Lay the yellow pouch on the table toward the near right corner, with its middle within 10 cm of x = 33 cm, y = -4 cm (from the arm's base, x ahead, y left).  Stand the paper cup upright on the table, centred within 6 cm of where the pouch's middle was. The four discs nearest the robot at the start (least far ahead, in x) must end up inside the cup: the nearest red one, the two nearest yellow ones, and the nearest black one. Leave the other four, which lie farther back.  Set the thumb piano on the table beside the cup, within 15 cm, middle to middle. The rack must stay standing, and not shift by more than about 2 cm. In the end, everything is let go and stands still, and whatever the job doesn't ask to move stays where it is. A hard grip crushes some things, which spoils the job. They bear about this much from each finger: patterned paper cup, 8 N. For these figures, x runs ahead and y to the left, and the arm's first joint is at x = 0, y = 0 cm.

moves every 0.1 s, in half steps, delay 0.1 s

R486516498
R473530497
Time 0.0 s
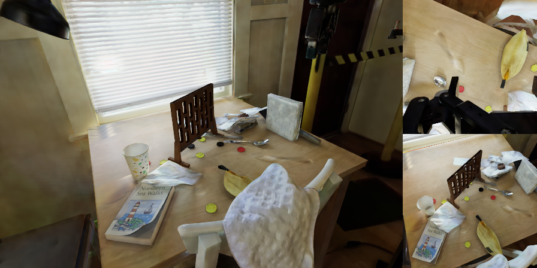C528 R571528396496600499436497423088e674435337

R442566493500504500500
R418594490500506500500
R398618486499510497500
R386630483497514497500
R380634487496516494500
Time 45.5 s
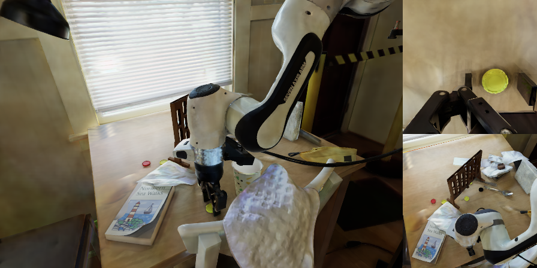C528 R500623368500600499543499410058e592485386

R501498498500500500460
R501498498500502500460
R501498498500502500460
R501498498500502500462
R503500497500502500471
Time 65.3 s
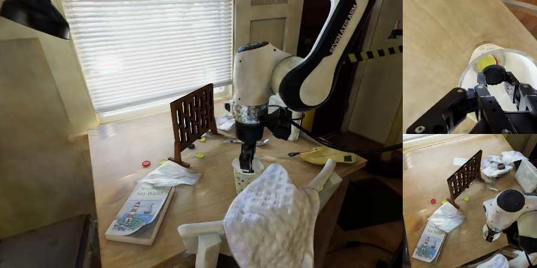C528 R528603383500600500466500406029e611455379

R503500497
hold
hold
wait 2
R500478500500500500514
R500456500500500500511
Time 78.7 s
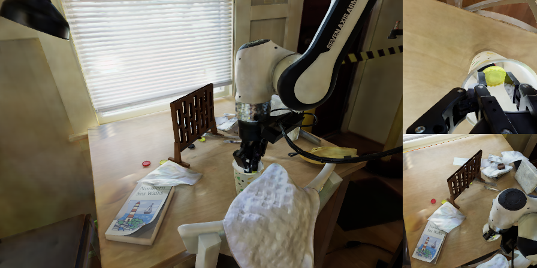C528 R531602381502600497429499430029e610453374

R488508514507504503490
R490508509506504502490
R493508506
R497506503
hold
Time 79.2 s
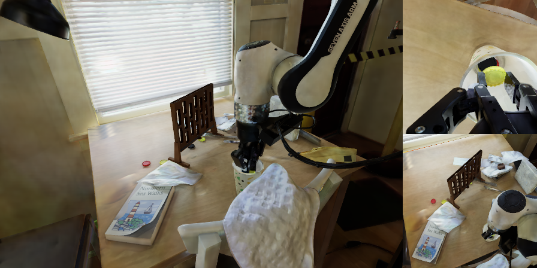C528 R529603382501600500427501431029e609454373

hold
hold
hold
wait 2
R501474498500500500514
R501452498500500500511
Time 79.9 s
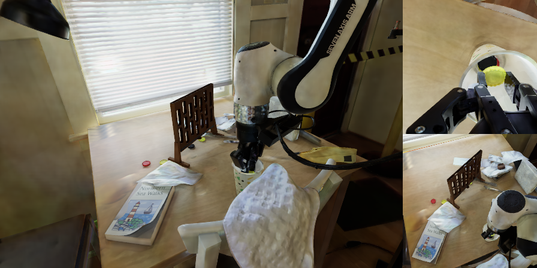C528 R529603383500600500427501431029e610454373

R503416508500500500511
R511388515498500499506
R522382561497504497500
R535388605497506497500
R541412647494512498500
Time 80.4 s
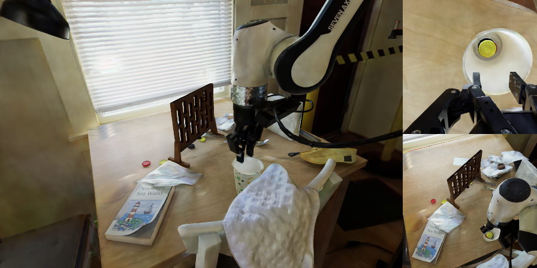C528 R527590388499600502426501433040e615449372

R544436667494516498500
R543460674493520497500
R539474674493522497500
R532484669492522499500
R524492668492522499500
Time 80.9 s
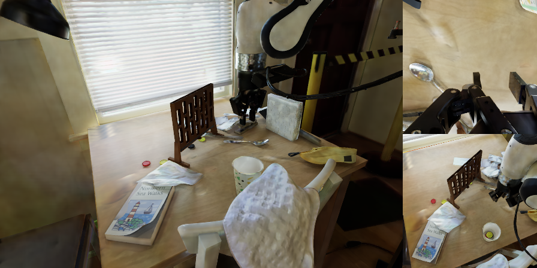C528 R535579423500600504417502444040e623447378

R519502670489522500500
R516508671489524500500
R514514675489524500500
R511518678491524501500
R509526677490522502500
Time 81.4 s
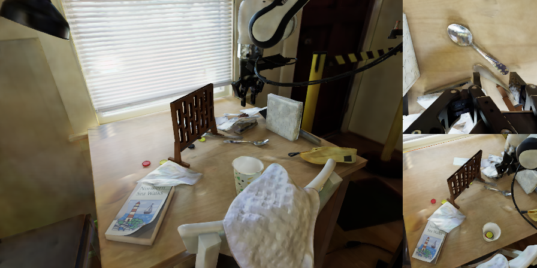C528 R542578458501600504409502459040e621454390

R507532678490522502500
R505544671490518502500
R501552665490514502500
R495566632490506504500
R490576604490502504500
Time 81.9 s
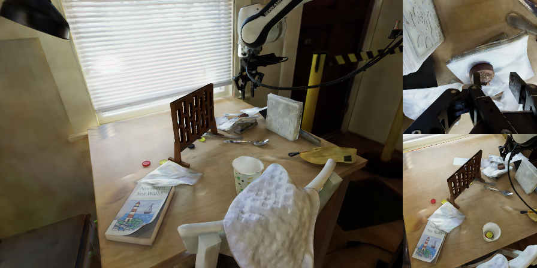C528 R547583491502600504404503473040e617469404

R484568560491500505500
R481556531491498505500
R482532512491498505500
R486510503491496505500
R488498497491496505500
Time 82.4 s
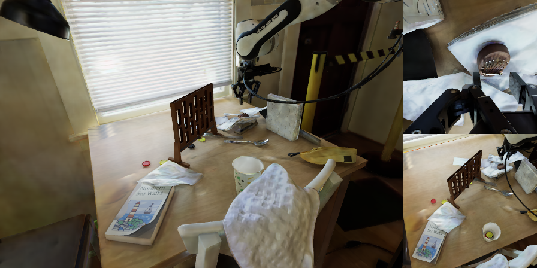C528 R547595502503600503403503475040e614484412

R492494494491496505500
R492494492491498505500
R493498491491498505500
R496498494494498504500
hold
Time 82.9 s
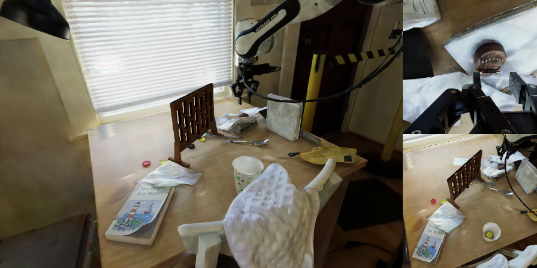C528 R545594502501600501404501474040e614486412

hold
hold
hold
hold
hold
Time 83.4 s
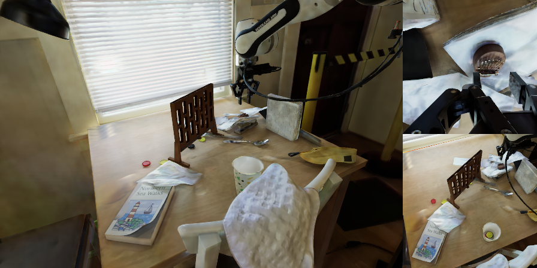C528 R546594502500600500404500473040e614486413

hold
hold
R497524501500500500535
R495546502500500500535
R494572504500500500532
R493590506499500502524
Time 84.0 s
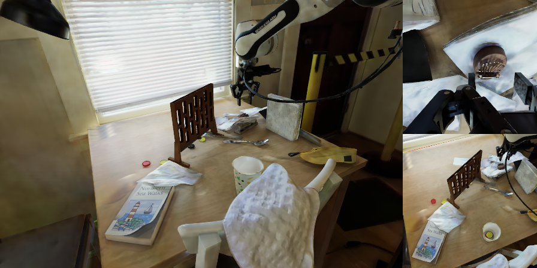C528 R546597501501600499404501473056e614488413

R492580510501500503515
R491564511503500503506
R490542513
R490528513
R491514511
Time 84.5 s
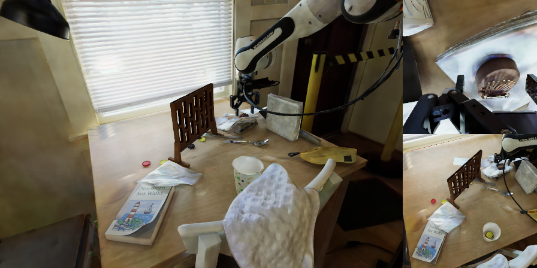C528 R546610501502600498404501473076e613496415

R491506511
R492502510
R492502508
R494502508
R495504507
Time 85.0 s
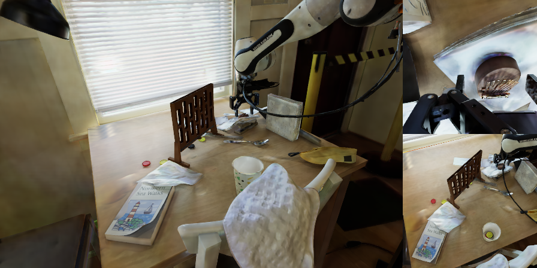C528 R546611502501600498404501473076e612497415

R496504505
R497502503
hold
hold
hold
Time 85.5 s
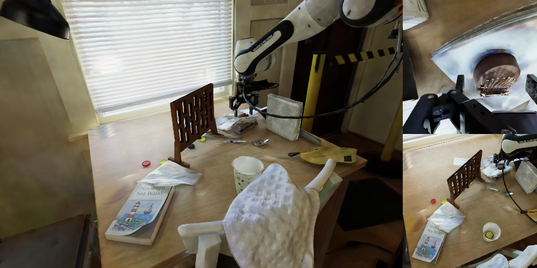C528 R545612502500600499404500473076e612498415

hold
R501500498500500500460
R501500498500500500460
R501500498500500500460
R501500498500500500460
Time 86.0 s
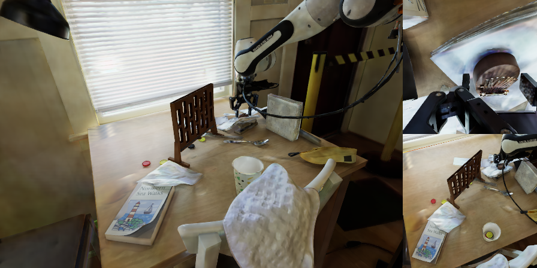C528 R545612502500600499404500473059e612498415

R503500499500500500460
R504500500501500498460
R504500500501500498460
R503500499501500498460
hold
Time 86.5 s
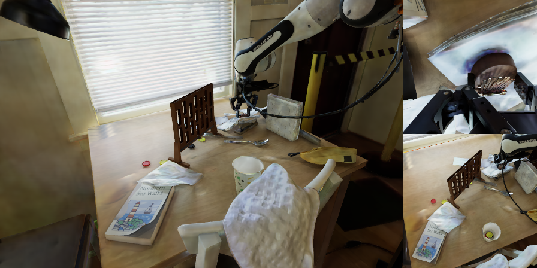C528 R545611502500600499404500473052e612497415

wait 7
R503476499
R503450499
R500408478501494503490
R501370455500488504490
R499372409502472512490
R496388364503458519490
R498426331503446523490
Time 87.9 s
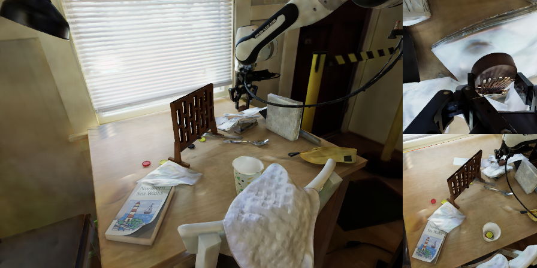C528 R542598499496600502406497466052e615485412

R504456311505442526490
R511480310505438526490
R514488315507438529490
R510494323509436530490
R507496330511436531490
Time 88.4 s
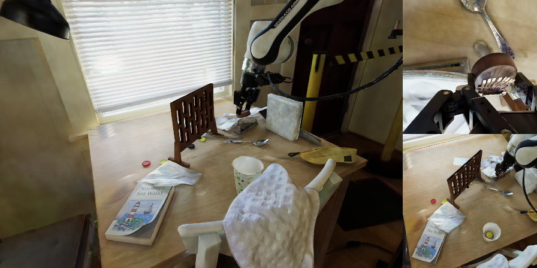C528 R538594467479598501427485433052e623463403

R504502337514436529490
R501506345516436530490
R496514351517434533490
R494522357517432533490
R486538362514436534490
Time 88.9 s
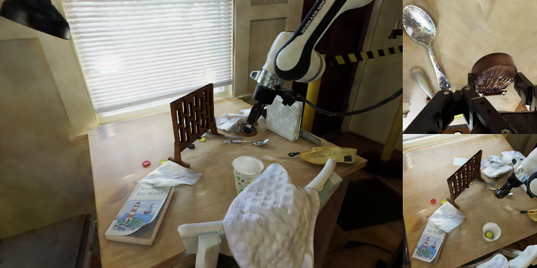C528 R538598435462592496465482408052e632459404

R478554365512438533490
R471570393508456527490
R467580417504472521490
R466572458503486514490
R468562489504492510490
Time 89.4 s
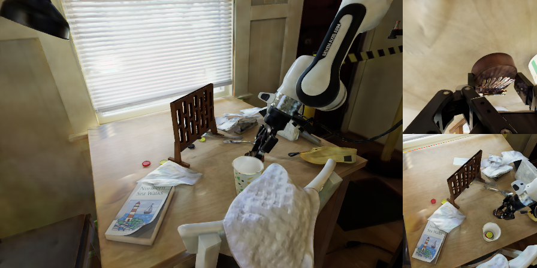C528 R539611410453587487498484401052e634468413

R468546510505496509490
R467532523505498509490
R468516526504500506490
R470506525504500506490
R471500523504500506490
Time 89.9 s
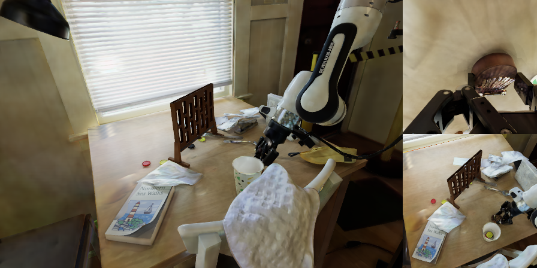C528 R539619407452587486500484401052e630476417

R472496521504498506490
R473496519504498506490
R473496519504500506490
R479498515
R485500509
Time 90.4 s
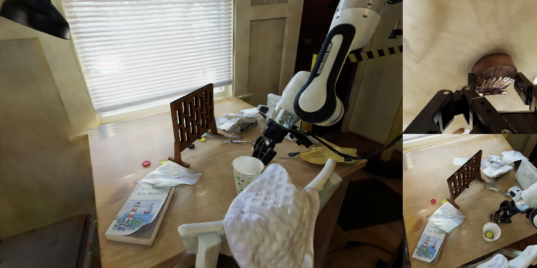C528 R537619409451586487501485401052e630477417

R492502503
hold
hold
hold
hold
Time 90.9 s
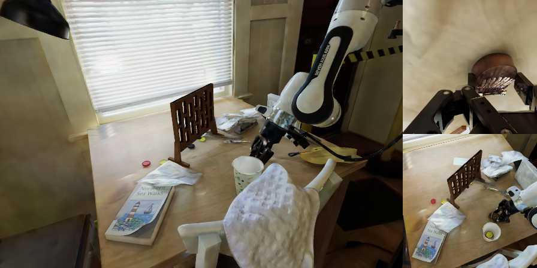C528 R535619410449585487500486401052e629479418

hold
R514480503500498500518
R524460505500498500518
R537424509498500499518
R548392509499500497512
R555380503
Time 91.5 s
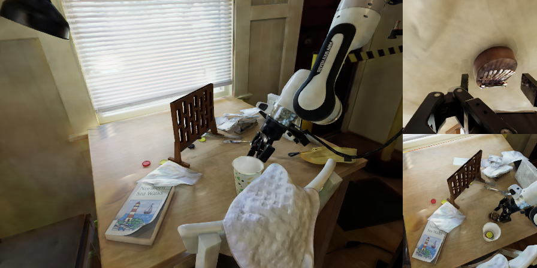C528 R535615412448584488501486401068e633476418

R561380499499498493500
R558406491498500490500
R552432489498500490500
R541460484498500490500
R530480484497500492500
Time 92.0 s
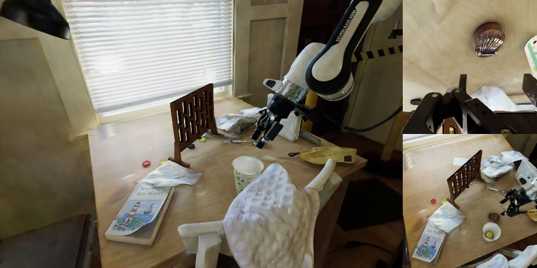C528 R540598414447584488501487401070e645463413

R526490485497500492500
R521492487496500494500
R520492489496502494500
R519492491496502494500
R518492494498502495500
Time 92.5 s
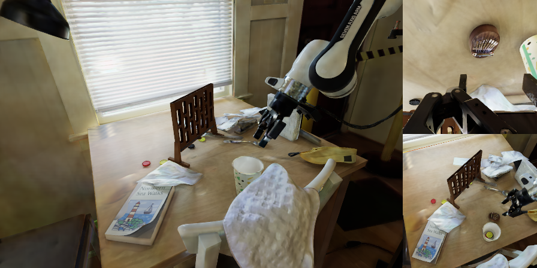C528 R542596413448584488502486401070e646461412

R512494496
R507496499
hold
hold
hold
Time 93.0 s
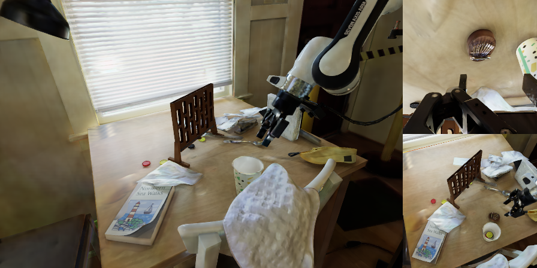C528 R544595412450586488501486401070e647459410

hold
hold
hold
hold
hold
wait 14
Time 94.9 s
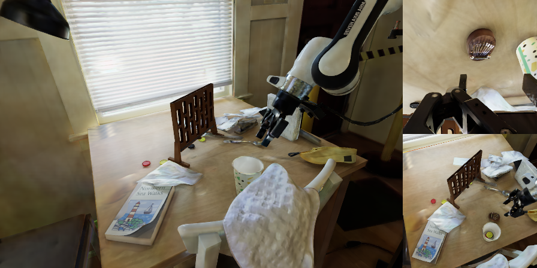C528 R544596412449585487500485401070e647459410

hold
hold
hold
hold
hold
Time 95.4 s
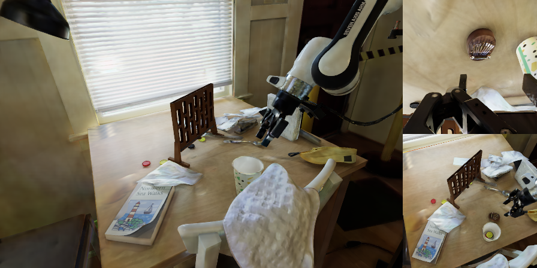C528 R543596412449585487500485401070e647459410

done
